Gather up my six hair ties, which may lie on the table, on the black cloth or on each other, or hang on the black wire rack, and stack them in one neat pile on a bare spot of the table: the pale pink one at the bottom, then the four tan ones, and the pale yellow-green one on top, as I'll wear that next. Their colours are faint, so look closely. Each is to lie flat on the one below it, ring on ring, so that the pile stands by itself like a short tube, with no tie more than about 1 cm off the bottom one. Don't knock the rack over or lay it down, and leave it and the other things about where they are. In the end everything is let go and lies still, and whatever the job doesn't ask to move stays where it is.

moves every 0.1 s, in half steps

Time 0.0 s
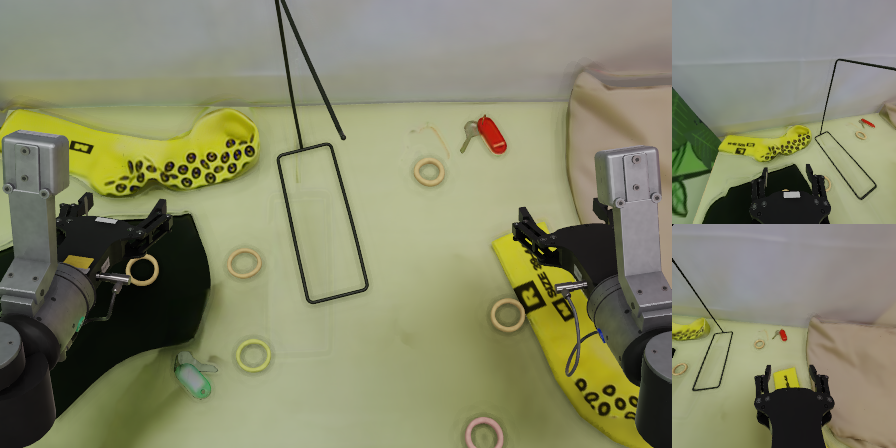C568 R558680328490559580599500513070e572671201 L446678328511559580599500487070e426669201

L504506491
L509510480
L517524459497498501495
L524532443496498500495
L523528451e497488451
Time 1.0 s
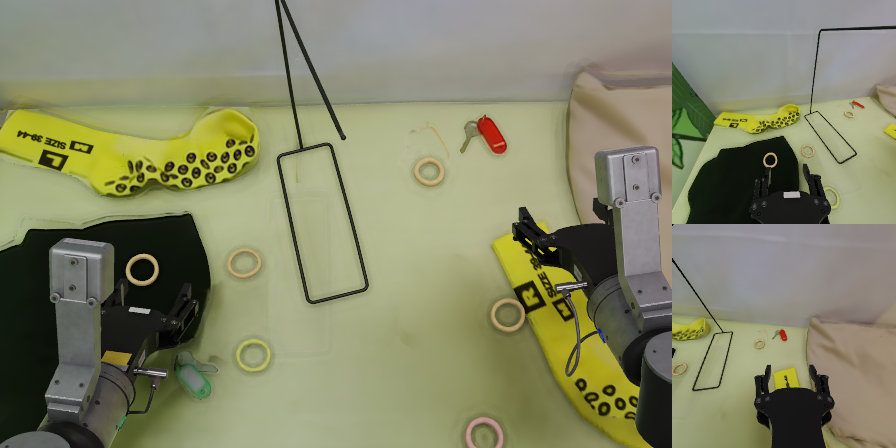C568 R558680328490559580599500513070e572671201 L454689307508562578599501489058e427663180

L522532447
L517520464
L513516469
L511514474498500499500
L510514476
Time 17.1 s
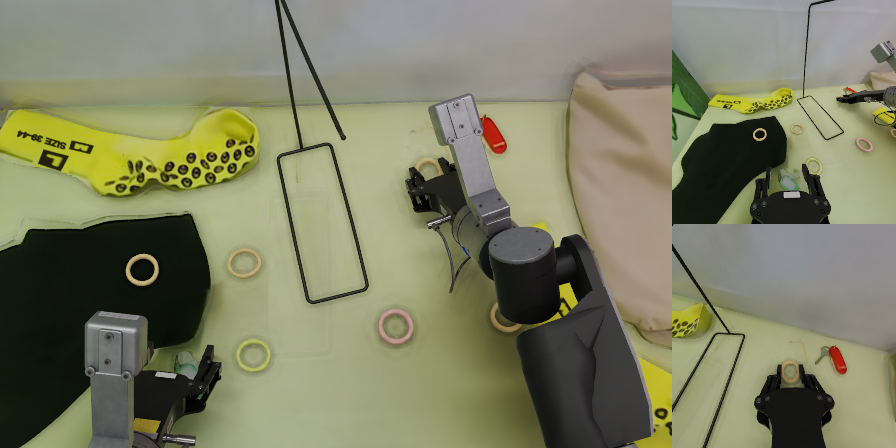C568 R528711356475564573595500532029e566669230 L459696294507564576600500490057e427656168

hold
hold
hold
hold
R500488500
R500476500
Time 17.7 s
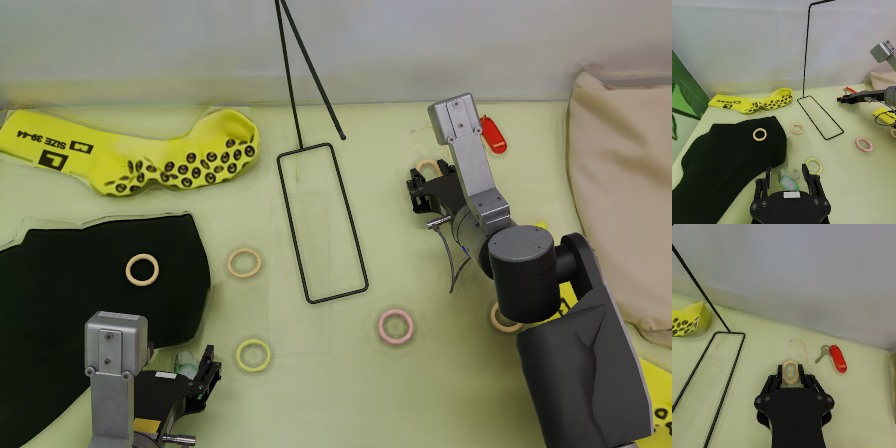C568 R528711355475565572595500532028e566669230 L459696294507564576600500490057e427656168

R497460477
R496454453
R497468434e524510443
R498482428502498501500e526508437
R495488424
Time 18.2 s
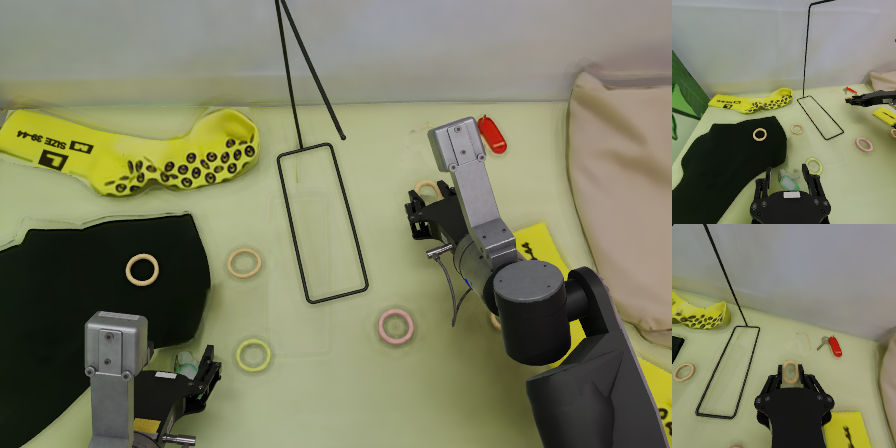C568 R526703342474565572594500533028e570671219 L459696294507564576600500490057e427656168

R495494450
R499494452
R500492439500498500500
R497494425
R499496450
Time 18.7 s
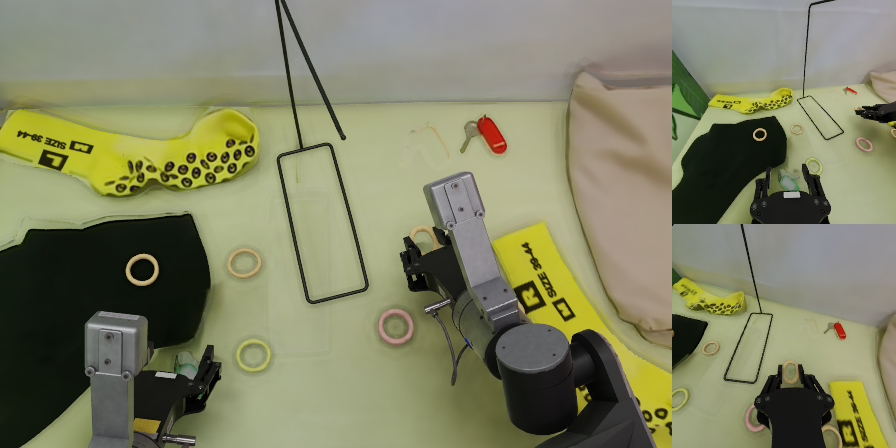C568 R525701329473565571594501535028e572671207 L459696294507564576600500490057e427656168

R498500449
R498498438503498499500
R492502425
R498504449
R494506448
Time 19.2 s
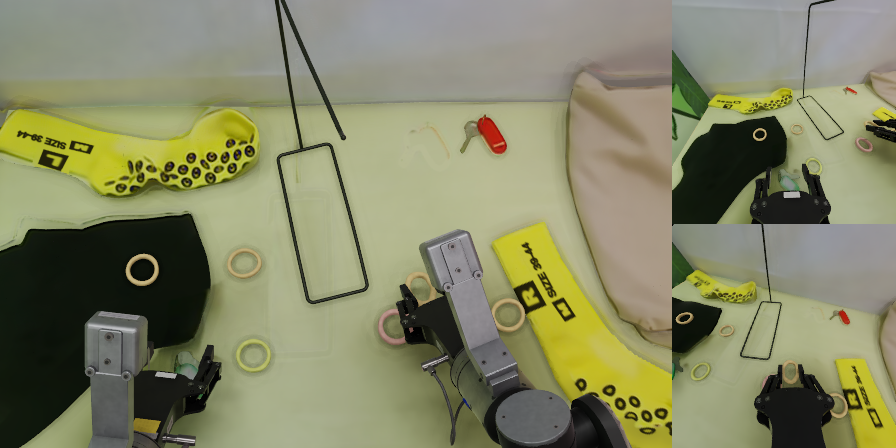C568 R523702314472564571593500536028e574669193 L459696294507564576600500490057e427656168

R496504442500498500500
R493508434
R498506454
R497504462
R497502466
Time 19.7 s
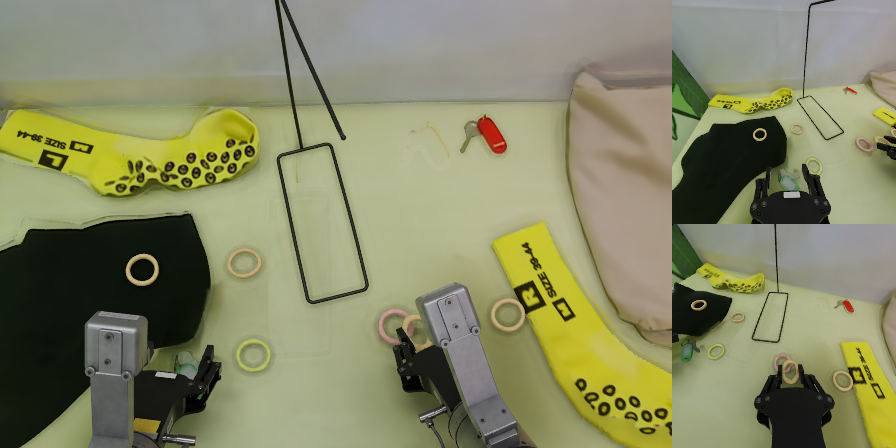C568 R522703303471565571593501537028e576665183 L459696294507564576600500490057e427656168

R497502471
R499502476
R499500482
R500500485502498501500
R499498487e515490491
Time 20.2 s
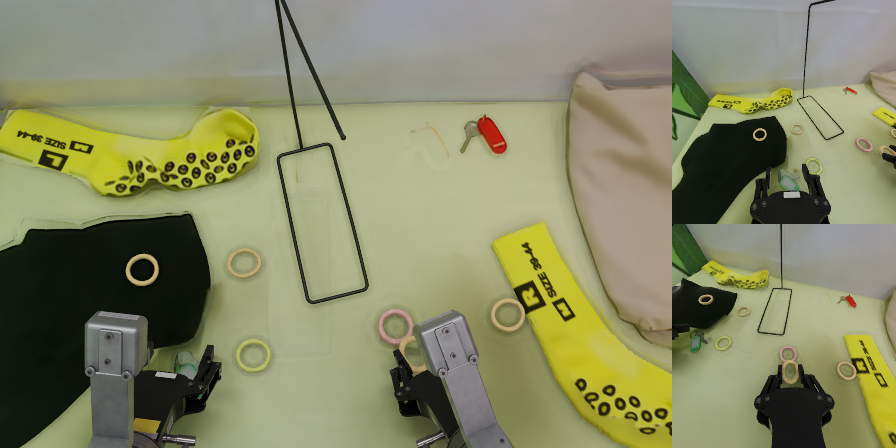C568 R521704297471564571593501537028e577662178 L459696294507564576600500490057e427656168

R500500485
R499498487
R499498491
hold
R502496501
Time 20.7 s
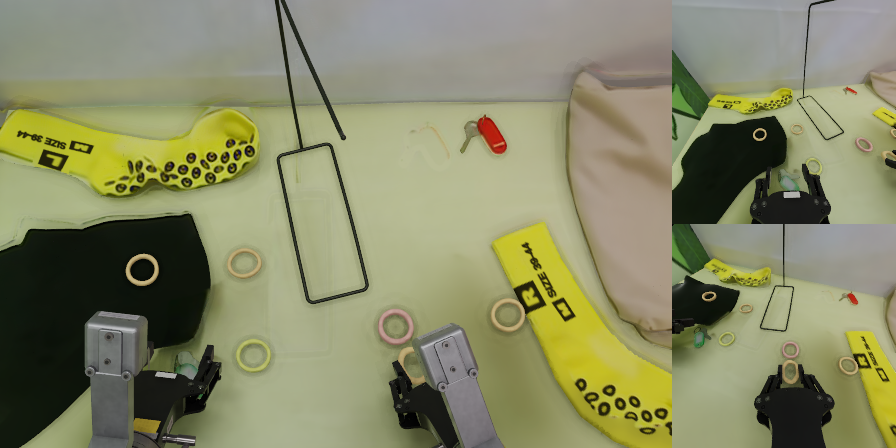C568 R521704294470564571593501538028e579661176 L459696294507564576600500490057e427656168

R501496503
R501496503
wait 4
R497500512
R493502523
R485502535
R482502538
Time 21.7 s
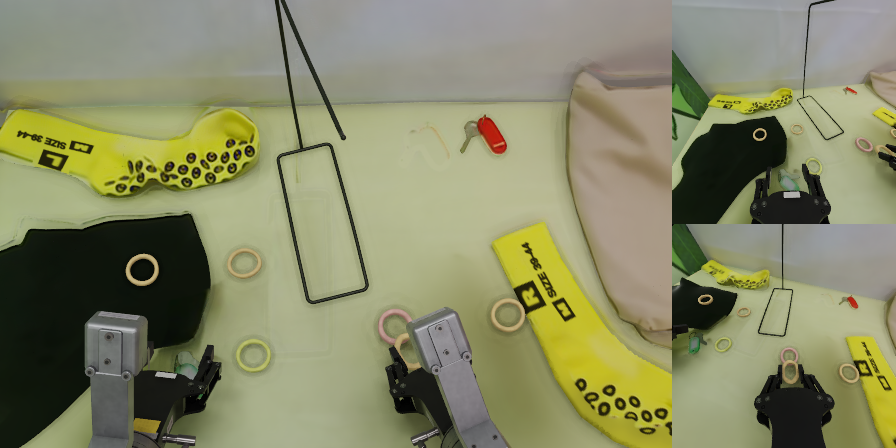C568 R520705299471564571593500538028e577664180 L459696294507564576600500490057e427656168

R483500536
R487500527
R490504520
R491506516
R492508514
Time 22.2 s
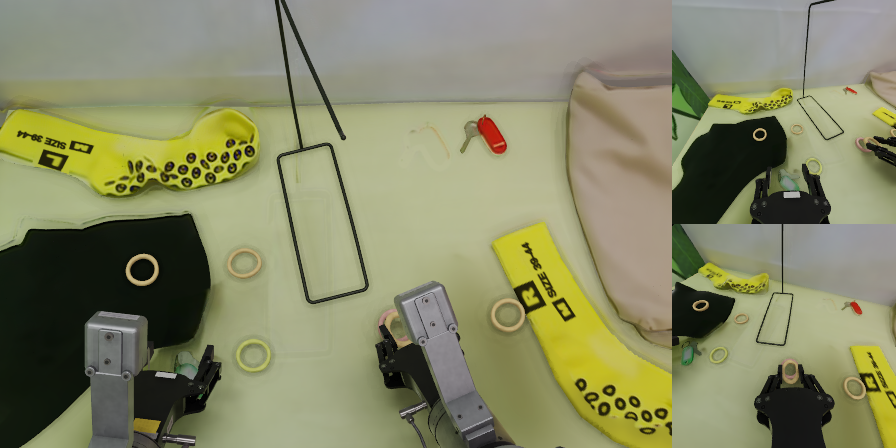C568 R518705304471564571593500538028e574667186 L459696294507564576600500490057e427656168

R492508514
R494506508
R496506505
R497512503
R497512501
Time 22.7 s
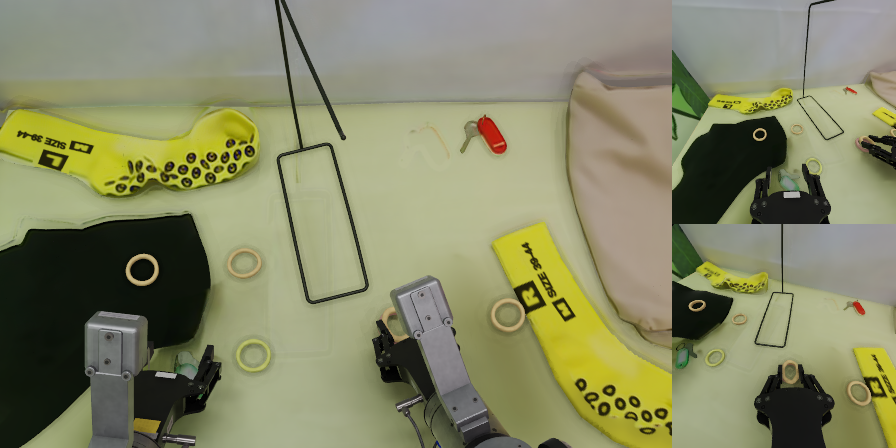C568 R517708306471564571593500538028e573667187 L459696294507564576600500490057e427656168

R498506499
hold
R498502499500500500524
R498502499500500500524
R496502498498500499516
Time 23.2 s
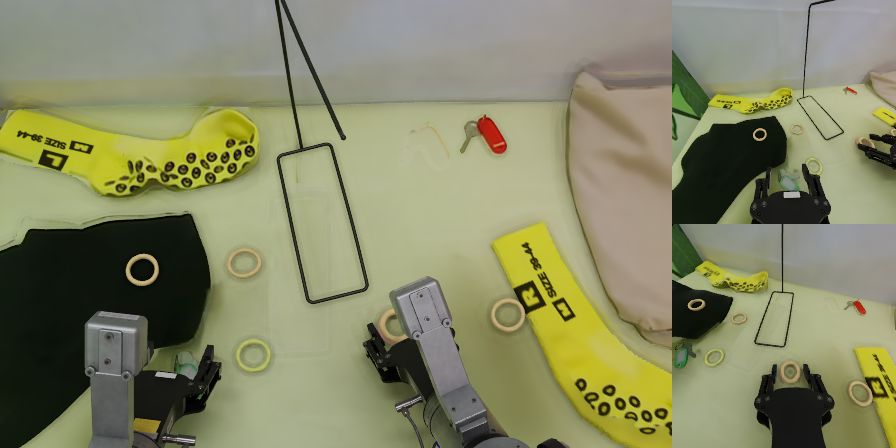C568 R517708306471564571593500538050e573667187 L459696294507564576600500490057e427657168

hold
hold
hold
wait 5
R501486498 L494498510
R503474497 L487496521
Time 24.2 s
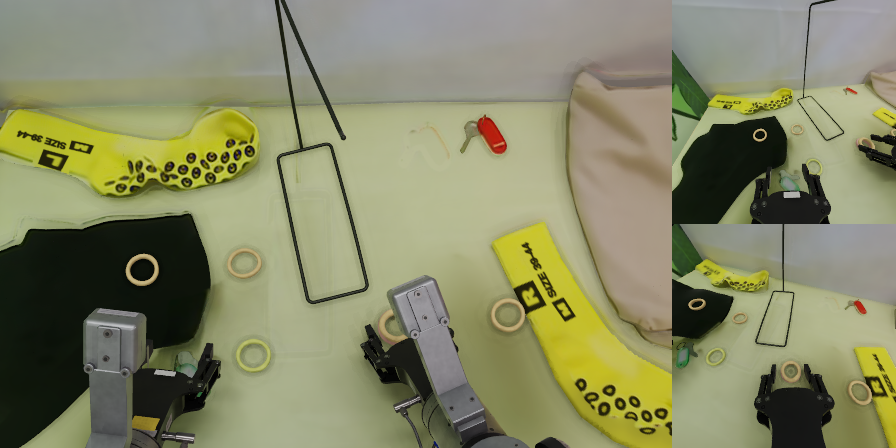C568 R516707306471565571593500538051e573667187 L459696295508564576600500490057e427657170

R526464500504504502500 L474492541500500504495
R552464505506510502500 L465492557500500506495
R549474503504510500500 L470490550
R552480505504510500500 L471496549
R564480507504512502500 L470504550501500503500
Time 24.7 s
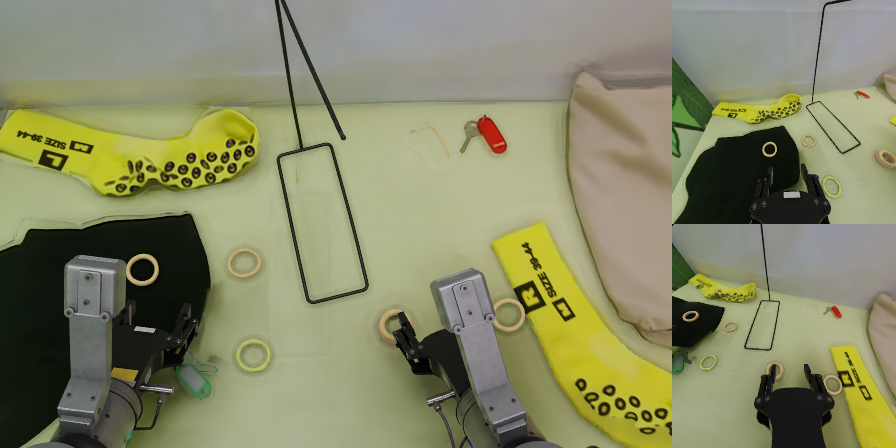C568 R527699307476562575595500531051e575666184 L452696307506565576599502490053e426663179

R575478508506514500500 L463504556502498505500
R550486506504510500500 L476502537
R550488504502510501500 L481504529
R562482507504512502500 L483508530499500502500
R574478509506514500500 L479508535
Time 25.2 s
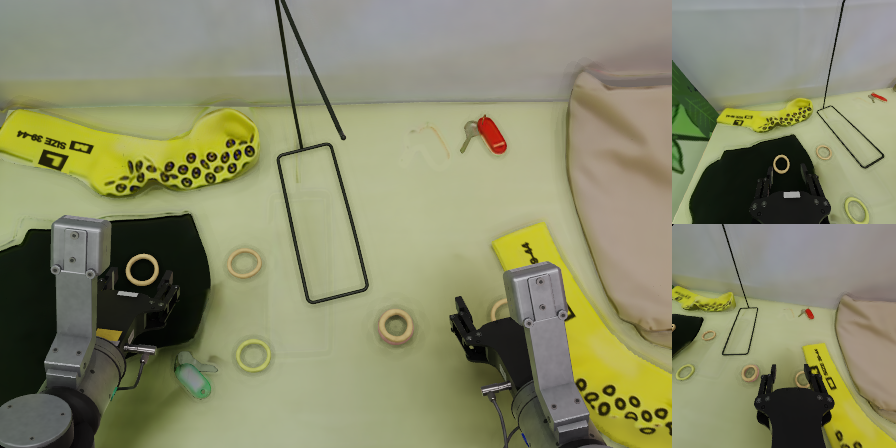C568 R541695309483559579598500522051e576664180 L447697315504565576599505491053e424665187

R550486506504510500500 L486504522e483500525
R550486506504510500500 L490504513499500502500e482498516
R560482508506512502500 L493504512
R564480507506512502500 L495504511
R548486505504510502500 L495504507
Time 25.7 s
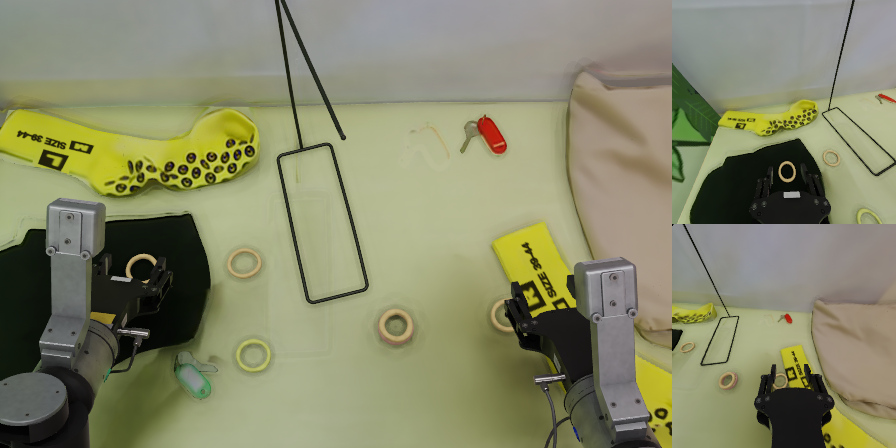C568 R555690311490555583599500512051e577662177 L444698319503565576599506491053e422665192

R538488503503508499500
R533488503502506501500
R531490504504506502500
R525494502
R519496501502504501500
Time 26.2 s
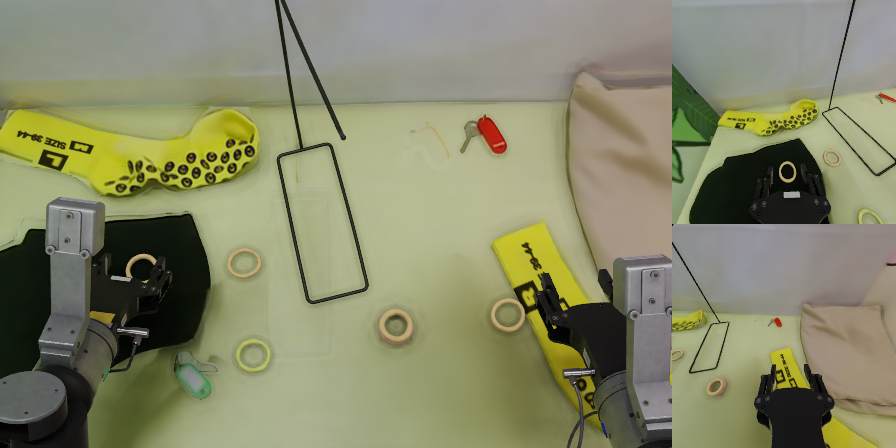C568 R563688312495552585600500506051e577662176 L444698319503565576599506491053e421665192

R519496501
R517496501
R517496501500504500500 Le488496504
R517496501 Le486496503
R510496502
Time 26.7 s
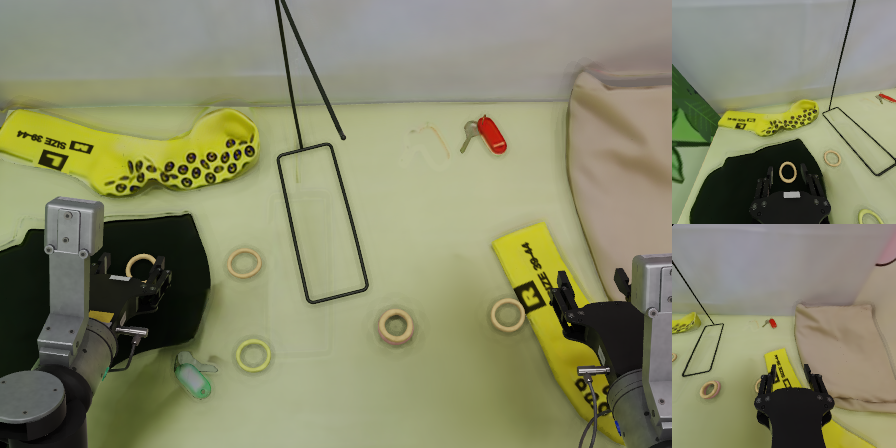C568 R566687312497552585600500504051e577662176 L443698320503565576599506491053e420665192

R506498502
hold
hold
hold
hold
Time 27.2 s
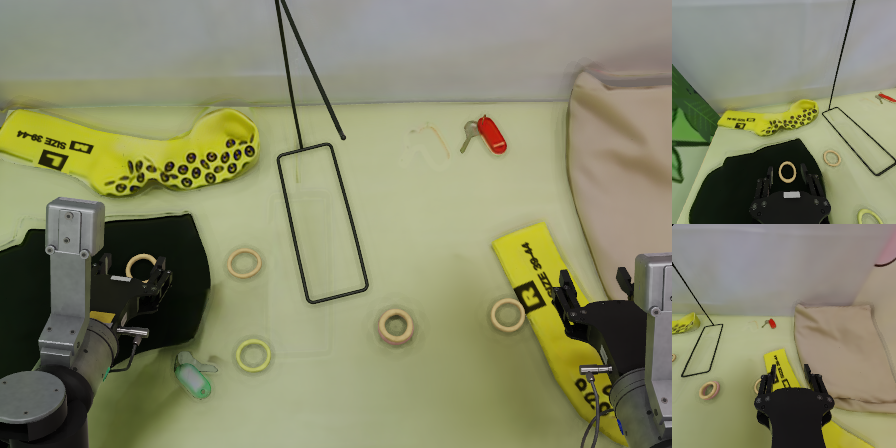C568 R567687312497552585600500504051e577662176 L444698319503565576599506491053e420665193

hold
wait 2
L500510504
L500522506
L498532506
L500534506499500502500
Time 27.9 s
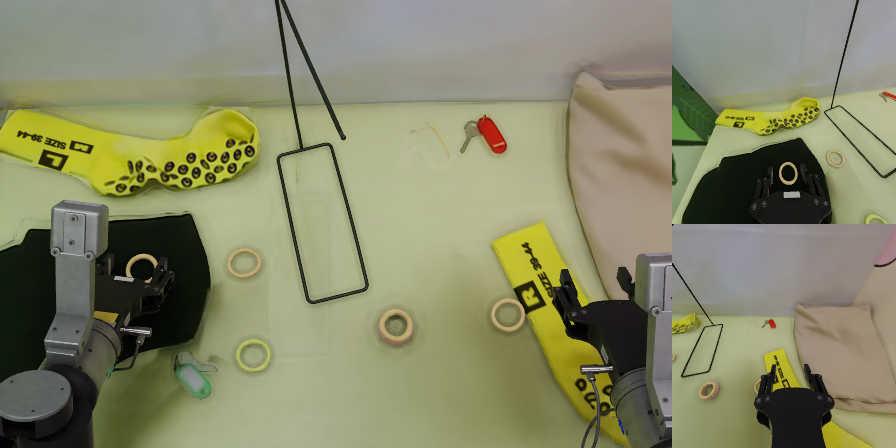C568 R567687312497552585600500504051e577662176 L443701321503565576599506491053e419665193

L499528502
L502522501
L503512499500500500477
L503506499500500500477
L503502499498500499484
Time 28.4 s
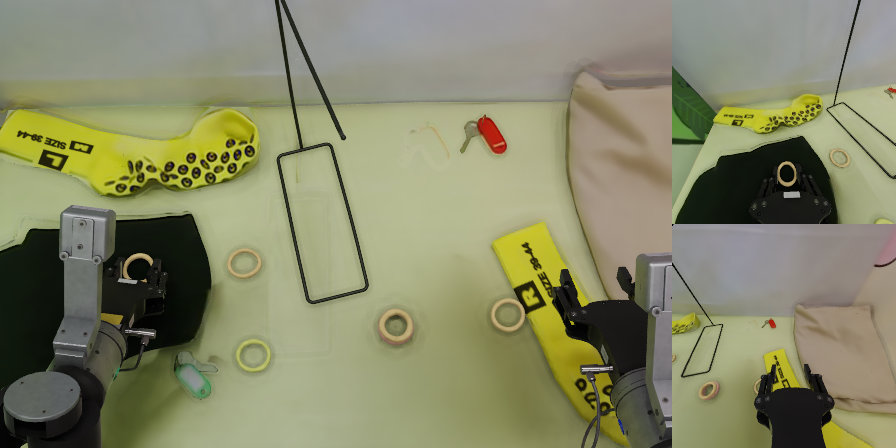C568 R567687312497552585600500504051e577662176 L443706321502565576599507491032e419665193

L502504496
hold
hold
hold
L500488500
L500474500
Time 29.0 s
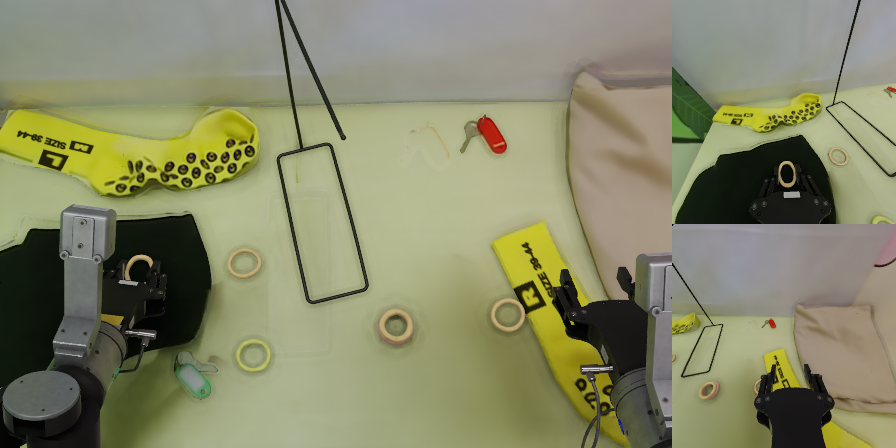C568 R567687312497552585600500504051e577662176 L443705321502566575599507491030e420665193

L523464492503506499500
L545460486501510498500
L564476477499516497500
L571484476502516496500
L573492472500516496500
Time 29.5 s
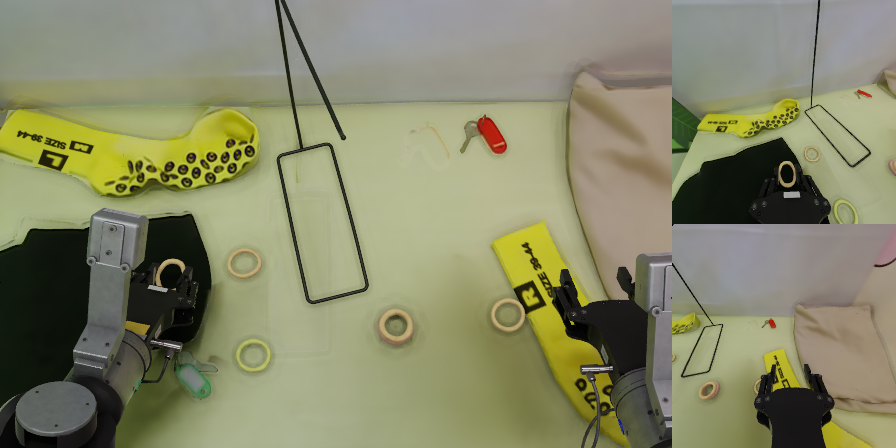C568 R567687312497552585600500504051e577662176 L456698316512565575598504481030e420665192

L543494481499510497500
L544494484499510497500
L559496477499514497500
L573494472499518497500e492498503
L545496482501510498500
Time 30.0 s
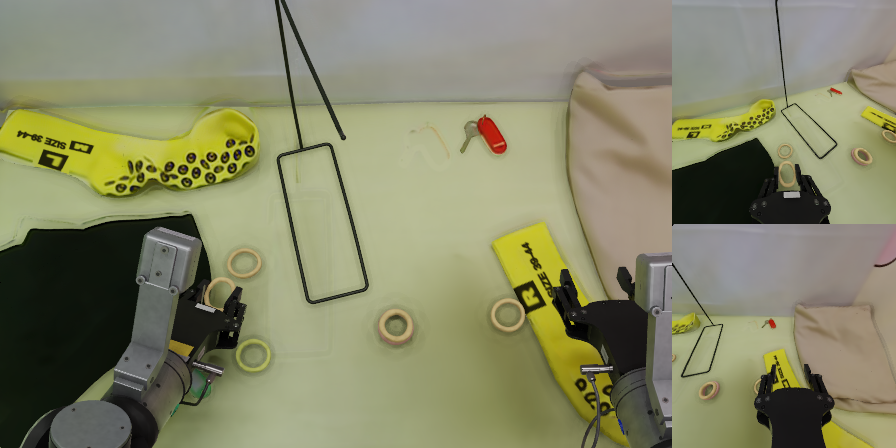C568 R567687312497552585600500504051e577662176 L470697311521565573596501471030e420665192

L541498485501510498500
L557502478499514497500
L573502472499518497500
L544498484501510498500
L546500484501510498500
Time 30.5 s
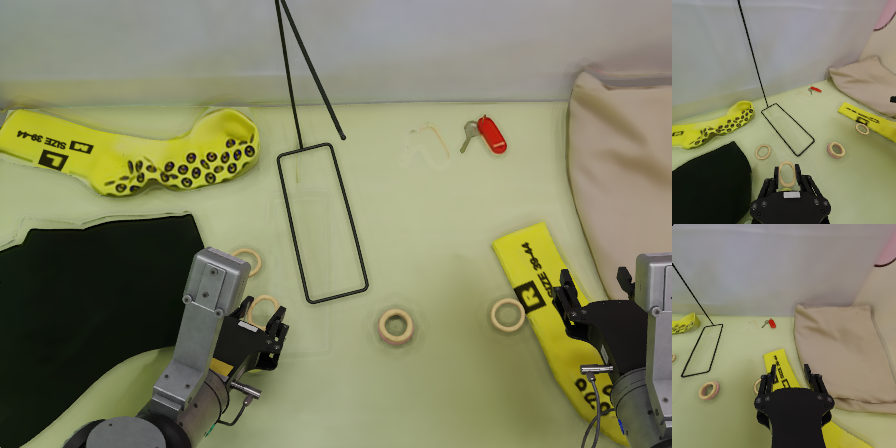C568 R567687312497552585600500504051e577662176 L482698306530565570592500461030e420665193

L559504479499514497500
L574508475500516496500
L543504486501510498500
L546506483499510497500e496502514
L553508481499512497500
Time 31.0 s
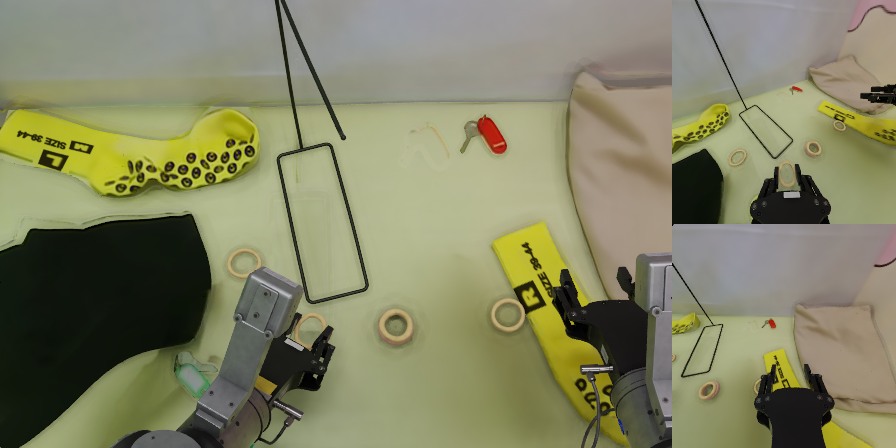C568 R567687312497552585600500504051e577662176 L496699301539564566588497452030e420666195

L554510479499514497500
L539506486501510498500
L532504490501508498500
L530504491500508500500
L525504491500506500500
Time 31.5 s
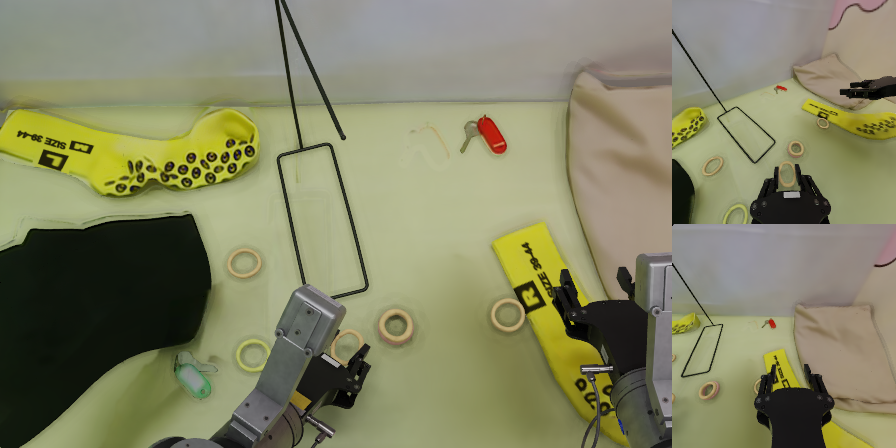C568 R567687312497552585600500504051e577662176 L505701297544564563584495445030e421666197

L521504491501504498500
L518504494501504498500
L515502495
L515500495500504500500
L515502495
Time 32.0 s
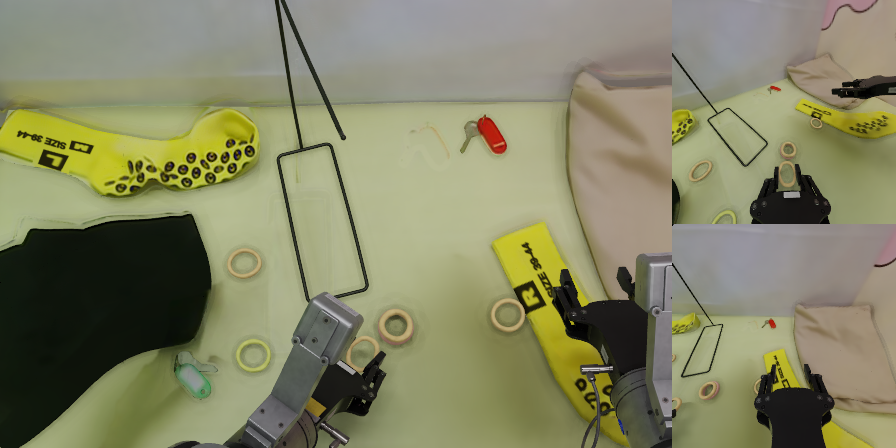C568 R567687312497552585600500504051e577662176 L509701296547564561582495443030e422667198

L515504495500504500500
L510502498
hold
hold
hold
L509500510
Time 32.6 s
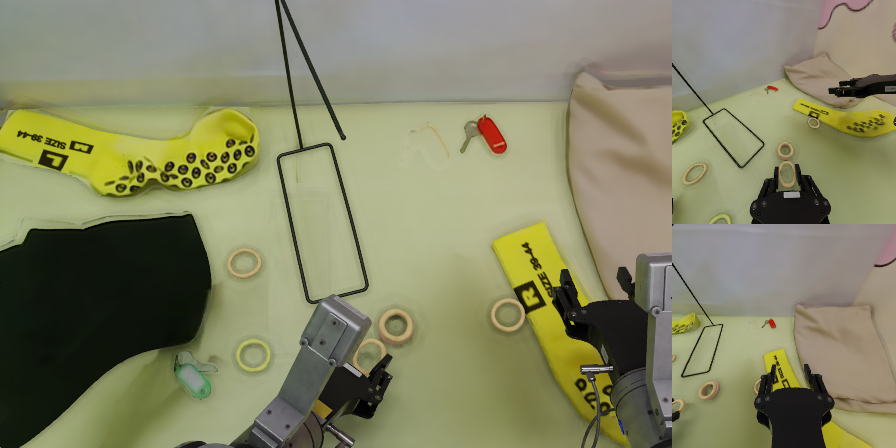C568 R567687312497552585600500504051e577662176 L510702296548564561581495442030e423667199

L515500521
L524500532
L525502534
L524500532
L515500521
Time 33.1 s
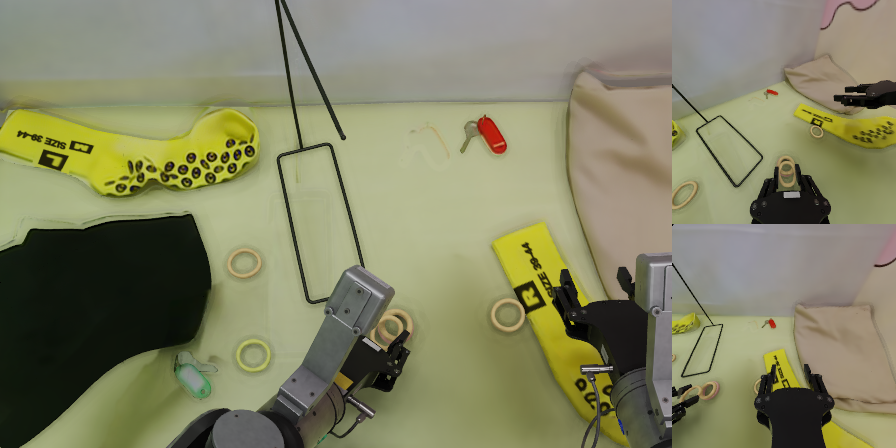C568 R567687312497552585600500504051e577662176 L515702303548563561581495442030e428670205

L513504516
L512508514
L510506513
L508504512
L506504507
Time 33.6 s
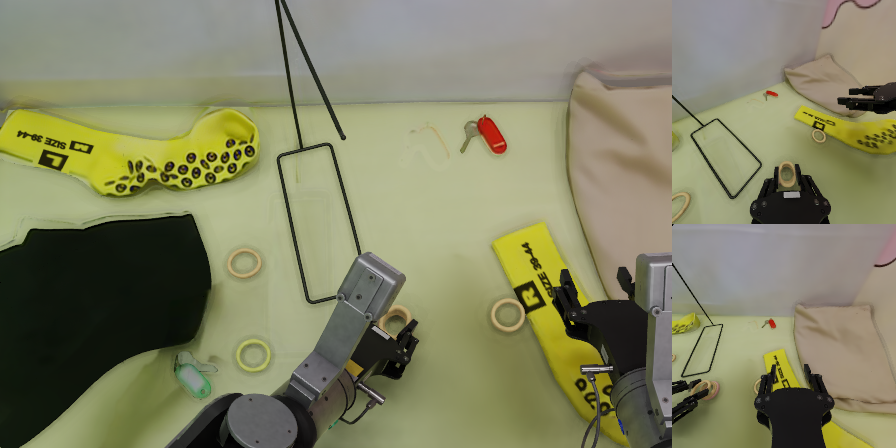C568 R567687312497552585600500504051e577662176 L518704306548564561581495442030e431670208

L505508504
L504512502
L502512501
L500506500
hold
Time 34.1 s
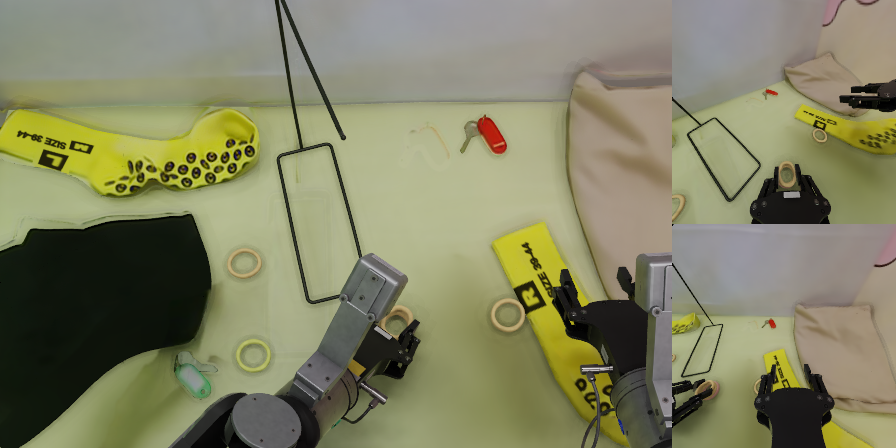C568 R567687312497552585600500504051e577662176 L518706306548564561581495442030e431670208

L500500500500500500523
L500500500500500500523
L500500500500500500516
hold
hold
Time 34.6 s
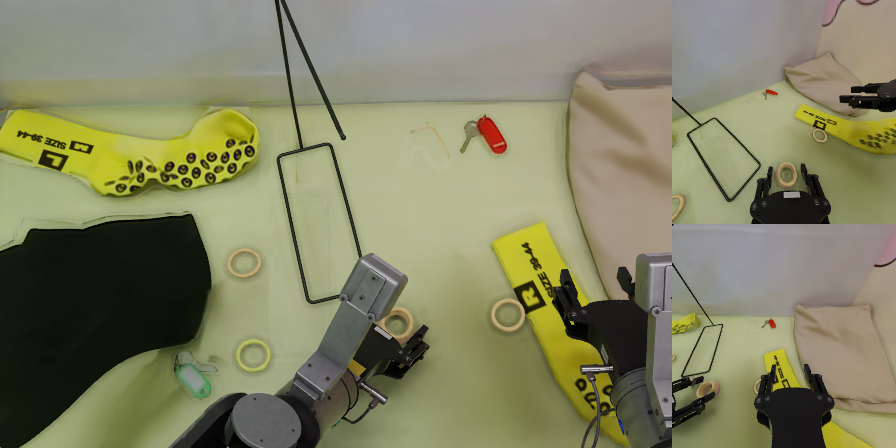C568 R567687312497552585600500504051e577662176 L518706306548564561581495442052e431670208

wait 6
L498488499
L497474497
L520468500502508501500
L542470503502516501500
L562478507502524501500
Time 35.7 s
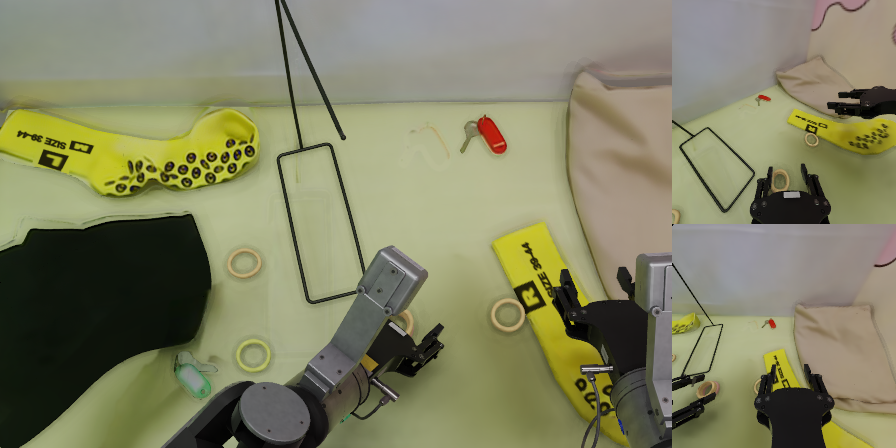C568 R567687312497552585600500504051e577662176 L524700306552564557576495435052e432670213

L570490510503528503500
L561498510503524503500
L558504511503522503500
L557512509503522503500
L551512508503520503500
